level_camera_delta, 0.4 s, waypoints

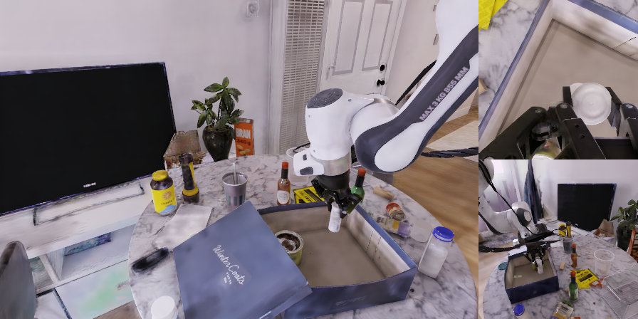R 262 436 551, 28 94 17, 56 -2 -83, 35. Camera 583, -1 44 90, 100 2 0

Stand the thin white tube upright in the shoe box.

R513549489502500500465
